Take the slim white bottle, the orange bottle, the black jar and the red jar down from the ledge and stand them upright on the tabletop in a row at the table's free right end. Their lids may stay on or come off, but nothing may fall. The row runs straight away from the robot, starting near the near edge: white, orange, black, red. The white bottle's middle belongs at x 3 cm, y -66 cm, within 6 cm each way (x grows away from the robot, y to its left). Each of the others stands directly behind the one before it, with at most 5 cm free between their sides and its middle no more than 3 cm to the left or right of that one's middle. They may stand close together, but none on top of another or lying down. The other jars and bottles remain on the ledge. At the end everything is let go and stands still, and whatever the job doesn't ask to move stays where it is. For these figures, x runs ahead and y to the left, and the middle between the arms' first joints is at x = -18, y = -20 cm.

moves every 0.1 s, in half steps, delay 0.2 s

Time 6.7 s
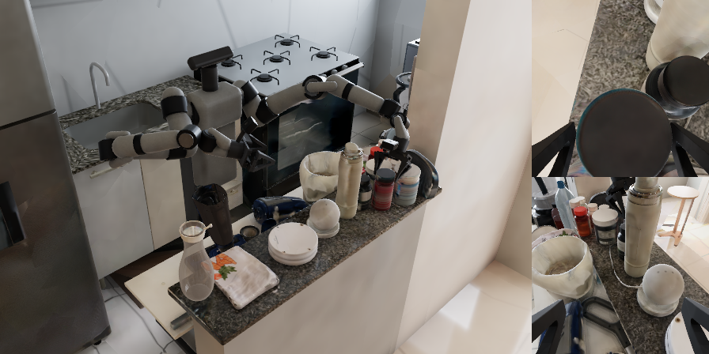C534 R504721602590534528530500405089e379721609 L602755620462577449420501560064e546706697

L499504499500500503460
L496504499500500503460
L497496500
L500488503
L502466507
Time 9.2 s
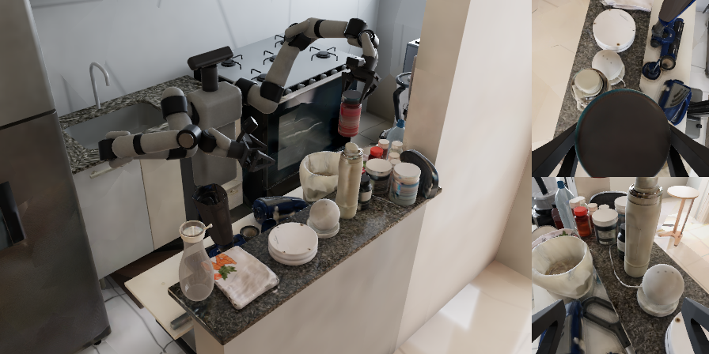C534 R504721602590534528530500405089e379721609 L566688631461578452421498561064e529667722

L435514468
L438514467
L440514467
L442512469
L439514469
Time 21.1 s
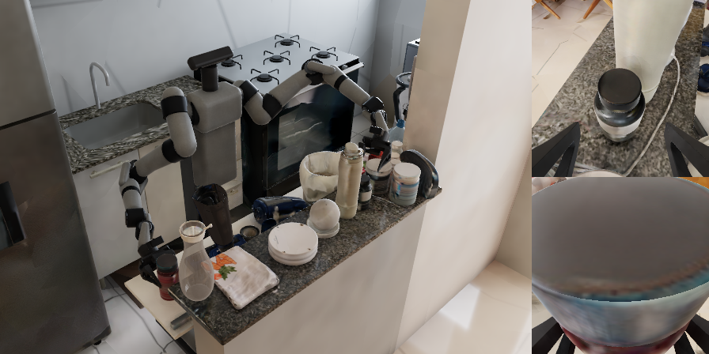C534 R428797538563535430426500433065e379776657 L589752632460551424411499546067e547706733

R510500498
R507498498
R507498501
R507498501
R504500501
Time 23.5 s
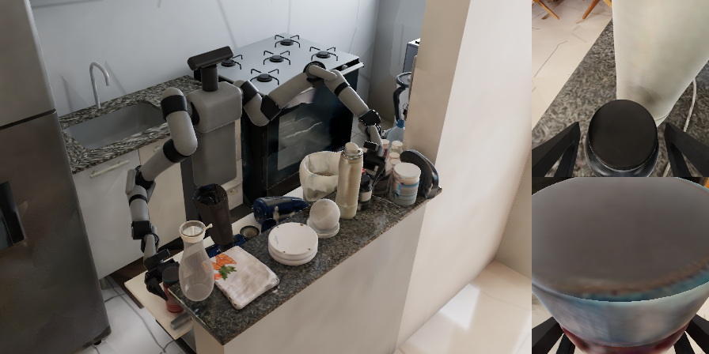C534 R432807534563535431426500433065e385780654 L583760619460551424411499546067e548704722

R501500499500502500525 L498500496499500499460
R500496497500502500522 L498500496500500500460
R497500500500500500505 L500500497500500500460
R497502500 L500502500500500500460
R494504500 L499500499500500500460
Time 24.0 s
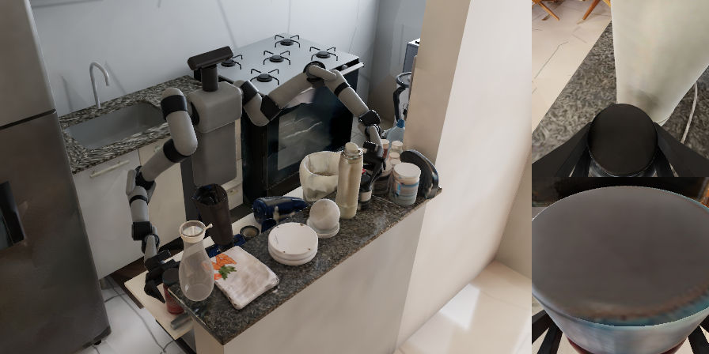C534 R433806534564534431426500432088e385780654 L583760619460551424411500546045e548704722

R496502502
R493494505 L501492501
R493484507 L500488506
R488466516 L494472516e494476516
R481452521 L488456525e490470532
R486434525 L477434531499504499490
R493426526e499500518 L466424534496506499490
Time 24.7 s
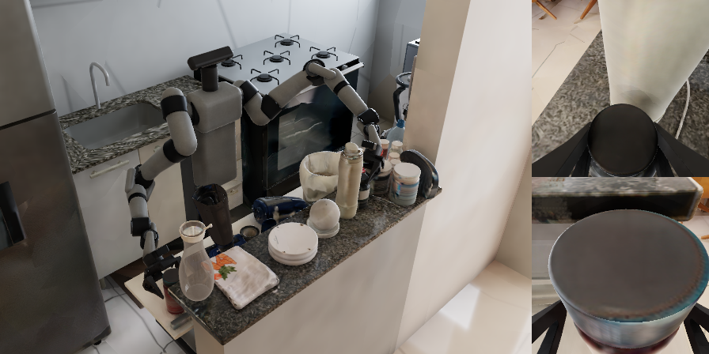C534 R432801536564533431426500432088e384780656 L581758621460551424411498546045e547702724

R505410518500494500500e504500501 L448420534496510499490
R516404512501492499500 L435420533497514500490
R524390506499492499500 L424420518497516500490
R530384503499492499500 L424420501494514500490
R528402502499492499500 L432438489496510499490
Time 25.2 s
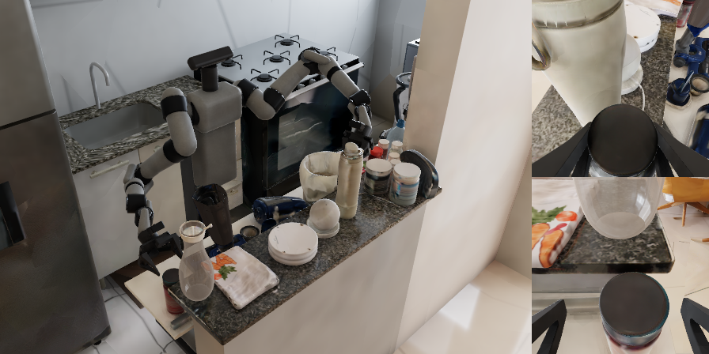C534 R431780540565535433428501431088e383779656 L568742628454552428415499553045e543697737

R526416502497494500500 L443454486497506500490
R521426503500494500500 L450460481499504501490e496492502
R514450502e487480469 L467468486
R516446501e484476467 L467474480
R516442501500496503500 L458478475
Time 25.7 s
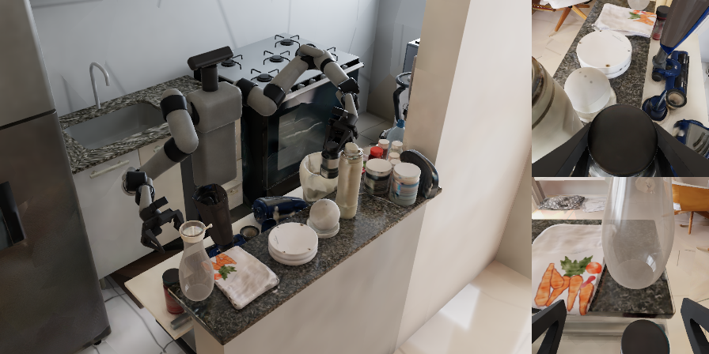C534 R437758541569534436431501427088e384776646 L553730626449551431419500559045e541693741

R514426499 L441472470
R511446499 L464476480
R513450501499496499500 L465474479
R516444504500494500500 L455472472500502500490
R521420503497494500500 L440464467
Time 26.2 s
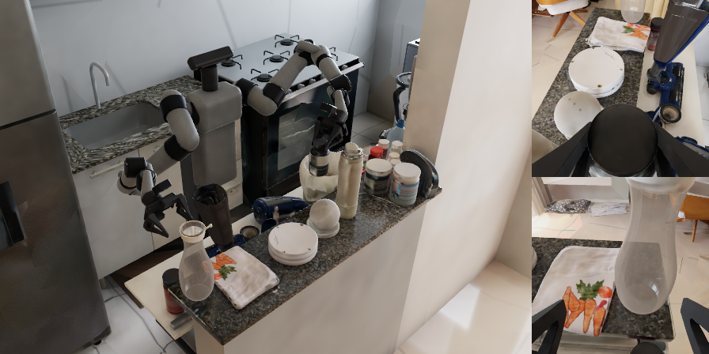C534 R441745542571535439434502425088e383770635 L543724619449550430419499558045e539687737

R530428511497490500500e492460452 L443464467
R536440517497486500500e487460461 L443464467
R535452518499486501500 L445466469
R544462526500484500500 L451470471
R554468536500480500500 L458474475e492484479
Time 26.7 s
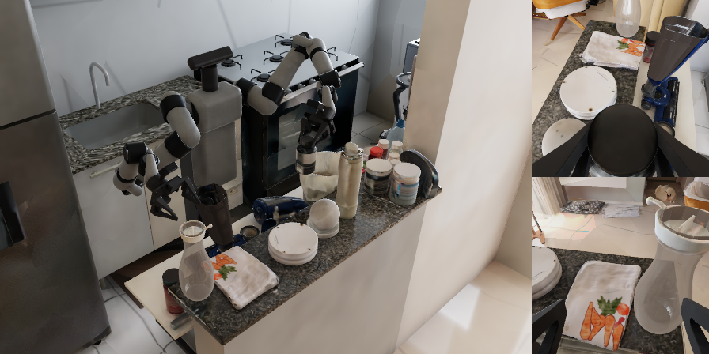C534 R448731544576534445441500419088e382764627 L530717612448551431420499559045e536679732

R560478538501476501500e486468479 L459474476e495490482
R560480541499474501500e481462482 L474480481
R557480538499476501500 L490492488501500501490
R560490541501476501500 L490492491
R541490529499484501500 L491490495
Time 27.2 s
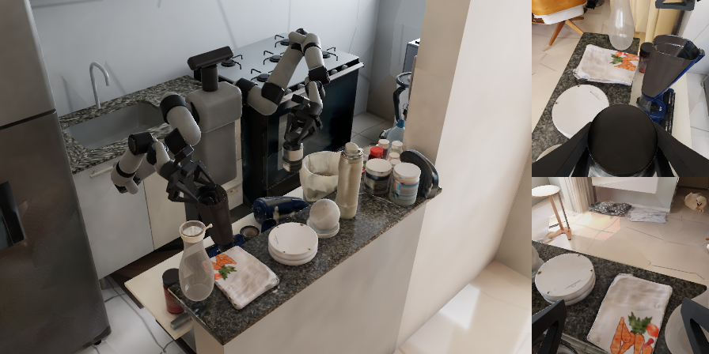C534 R461723554586534461458501409088e381756620 L520711606448551432420500560045e534674727

R538486532497484500500e487474491 L496494499e507512501
R549490544499478499500e484472491 L500496500e511516502
R555494550499476501500 L503494500
R534502531501484501500 L507494498
R533500535500484500500 L504492498
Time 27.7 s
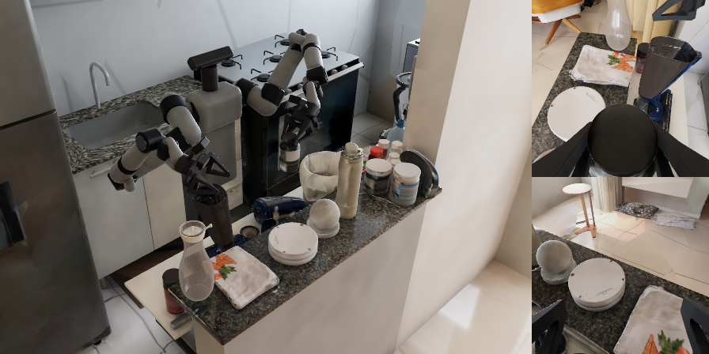C534 R473721563591534476475500403088e380751617 L518711605447552433421499561045e534675726

R543498550499478499500 L503496500
R554500565500472500500e490470491
R533498541500482500500e486470495 Le510516504
R530506535500484503500 Le511518502
R538510548501480501500
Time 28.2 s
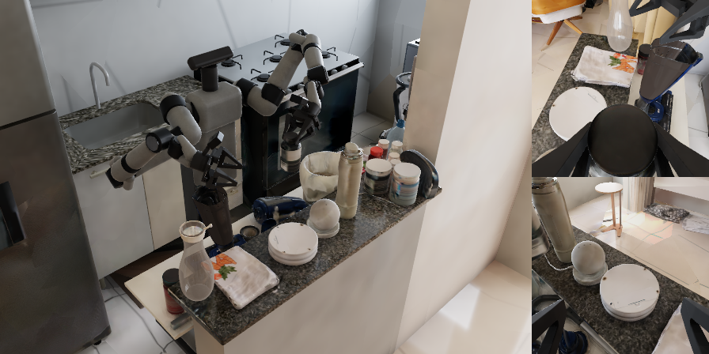C534 R483721575594534492492500400088e380748615 L518710605447551432421500561045e534675726

R547508564500474500500 L503504500
R530502544499484499500
R530500541500484500500e490464491
R541502551500478500500e488448486
R544510553500478503500
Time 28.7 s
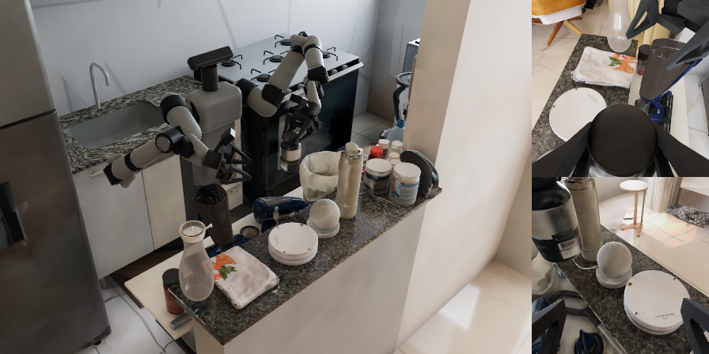C534 R490722584594533505505500400088e379744613 L519710605447551432421499561045e535677726

R529512540500486503500 Le509516502
R524504536500486500500 Le510518501
R524498530499488499500
R523502532500488500500e497454492
R518500527500490500500e495454493
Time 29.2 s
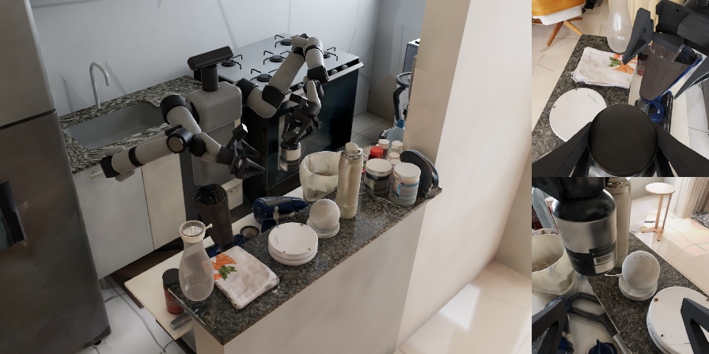C534 R499723594592534519520500402088e378734610 L518710605447551432421499561045e536679726

R514508518500492503500
R509506511
R509504511501494501500
R510500512501494499500 L500496500e507514501
R511502515501494499500 L500496500e507516501
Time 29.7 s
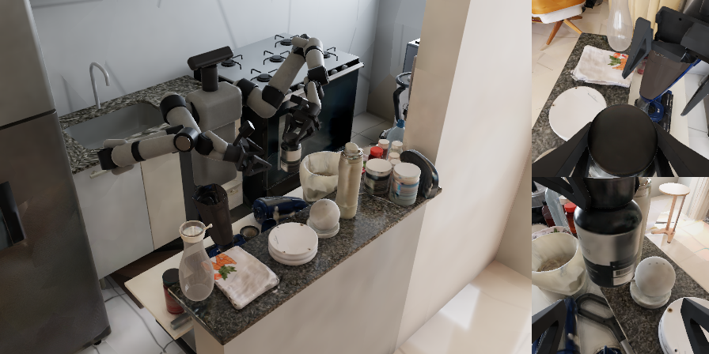C534 R502723599591534524526499403088e378727608 L519710605447551432421499561045e537679726

R511500515500494500500
R508500512e500472500
R505500510e499480501
R501504501
R500508500
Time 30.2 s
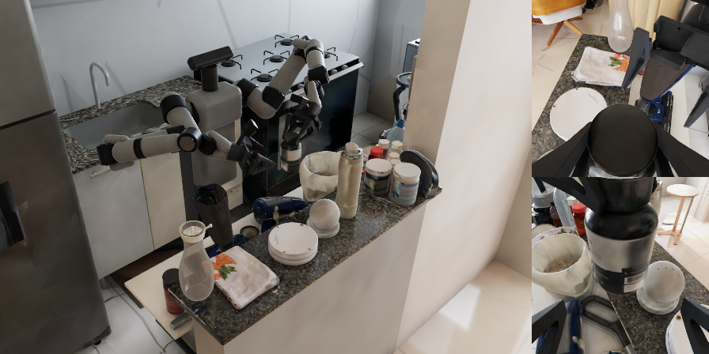C534 R504722602590534527529498404088e378723607 L519710605447551432421499561045e537681726

hold
hold
hold
hold
hold
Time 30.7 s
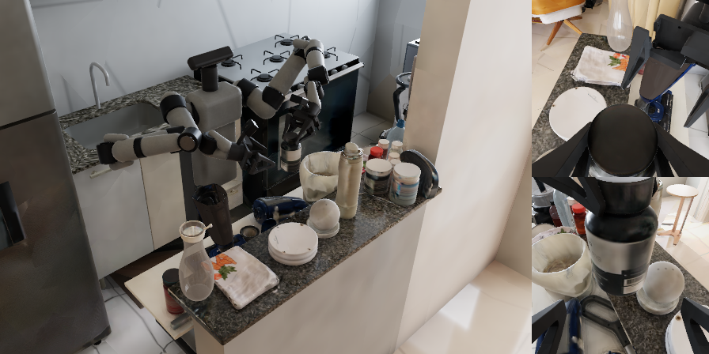C534 R504723602590534527529499404088e378721607 L519710605447551432421499561045e538681726

R510500504
R520500508
R537500512
R550496516
R557498517
R559500519
R545504514e546450491 Le507514501
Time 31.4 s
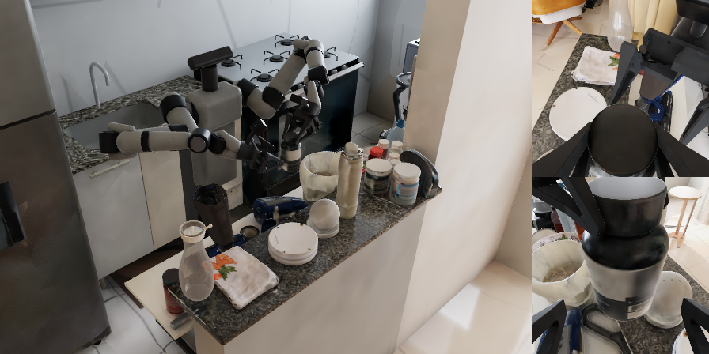C534 R512723605590533529530501405088e383710605 L519710605447551432421499561045e538682726

R532506510e535484491 Le508516500
R517508502
R510516498 L501504501
R504500498500502500460
R503498497500502500460
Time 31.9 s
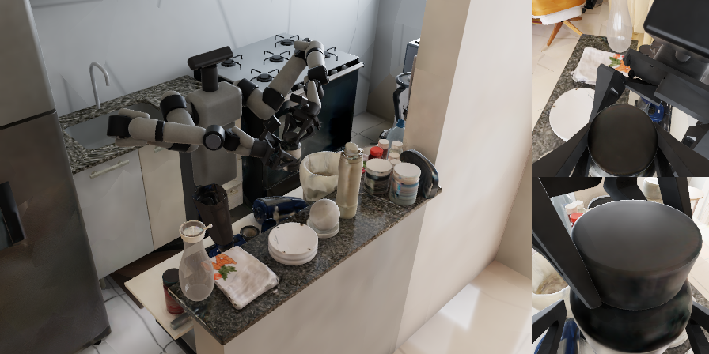C534 R521723608589534529531500405088e391697603 L519710605447551432421499561045e538683726

R501498499500502500460
R500498500500500500460
R500498500500500500460
R500498500500500500460
L500500500500500500524
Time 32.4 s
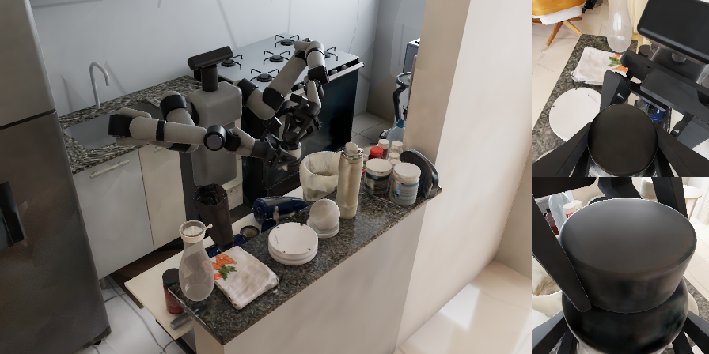C534 R522724608590535528530500405064e392697603 L519710605447551432421499561045e539683727

L500500500500500500524
L500500500500500500521
hold
hold
hold
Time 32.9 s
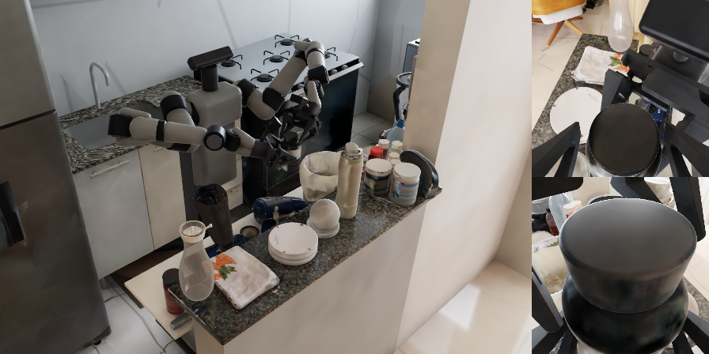C534 R522724608590534528530500405064e391698603 L519710605448551432421499561067e539684727

hold
R490498493500502500490 L506494508
R479496484500506500490 L512488516
R459492471500510497490e456568506 L528484531501500499500
R446488461499512499490e448586512 L540484542
R459490471500510497490 L534486531
R459492465500512497490 L535496530
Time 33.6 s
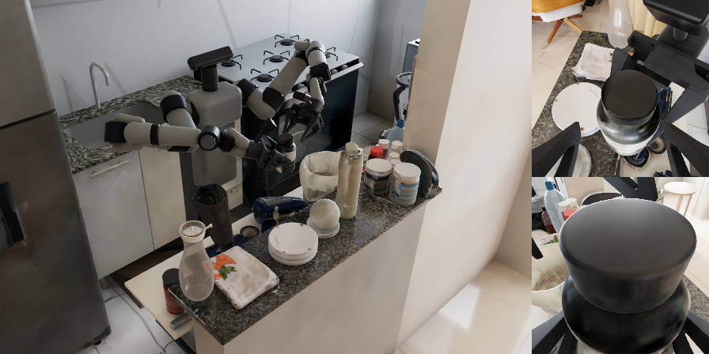C534 R514723603591535523525501403064e386706604 L524708611448552432421500561067e539686731

R449490464499512499490 L541504538503500500500
R440484456497514497490 L553506546
R463490475497508497490 L531502528
R463492475499508499490 L534506525500498500500
R450494465500512500490 L543520533
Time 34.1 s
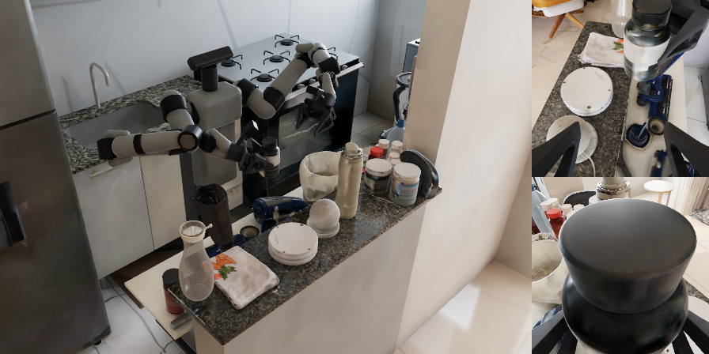C534 R503721594593534514514501401064e378721609 L534708619449552432420499560067e540693738

R438486455500516497490 L557526541
R462490468499510499490 L534516525
R462492471499510499490e484518523 L537518525
R450494465497512500490e482520529 L544522535
R441500457501514501490 L560528541501498501500
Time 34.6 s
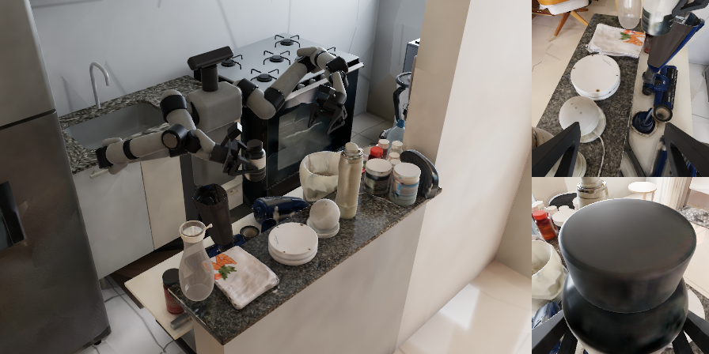C534 R493719587594534506507501400064e374730613 L543711626450553432420501560067e541699742

R463512472503508503490 L537520525
R460498469500510500490 L532518524
R447494466497514500490 L543522533
R434494453499520499490 L559528543
R460498472499512499490 L535520527
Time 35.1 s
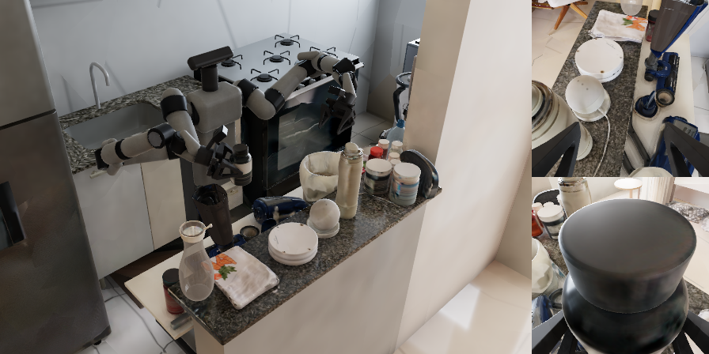C534 R480718578594535497496501400064e371736619 L555717634450555433420501560067e541705746

R461504475499512499490 L531518525501500501500
R446506470499516501490 L541524532504502498500
R432508459499522501490 L556530540
R459506474499514499490 L534522525
R461510478499514499490 L528522526504500498500
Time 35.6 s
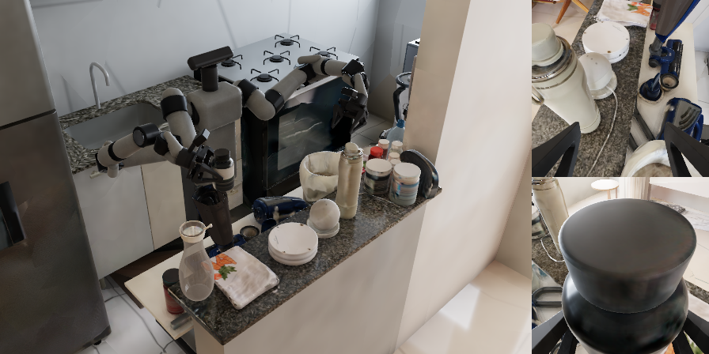C534 R469719571593535486484501401064e369741624 L565721642451556433419500559067e541710748

R446514473499520501490 L538526535508498494500
R432514465499524501490 L551532542510496495500
R455510475500516500490 L532526527506498500500
R456512477500516500490 L528528526508498497500
R445514471499520501490 L536532535512498492500
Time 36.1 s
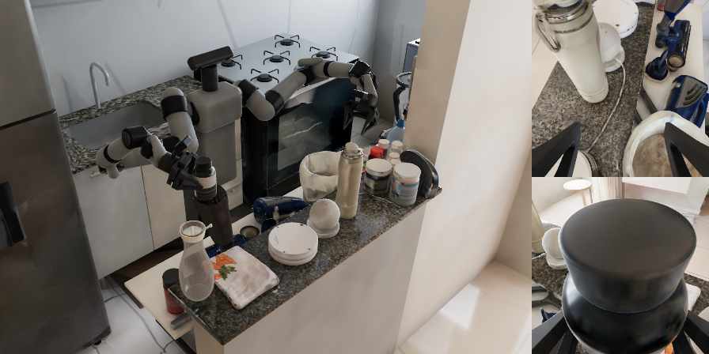C534 R456722564589534471469501405064e367747631 L577727650455561434417500556067e541713749

R430514464497524500490 L546538545515496492500
R455512475500516500490 L528526528510498498500
R459516479500514500490e506526514 L527526527511498497500
R449520475499518501490e508530518 L537532537514496491500
R439524472499522499490 L549540544517494491500
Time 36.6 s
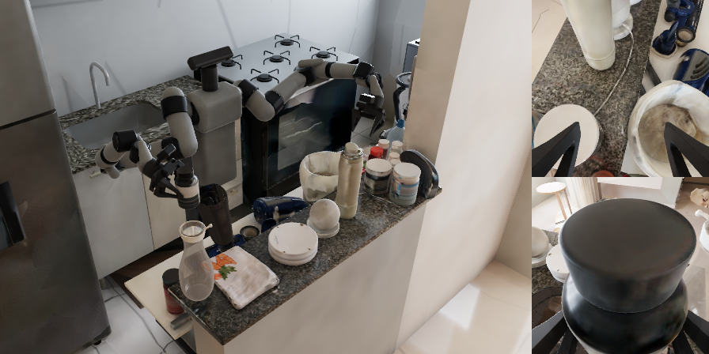C534 R444725558584535458456500410064e366751637 L585733658461570440416499554067e541715750

R465516485500512500490 L525528526510498498500
R470530489499510501490 L527528527511498497500
R465542487499510501490 L536530535515498492500
R455554486500512500490e509536538 L546538545517496491500
R474534493500508500490e514530518 L524528527511498497500
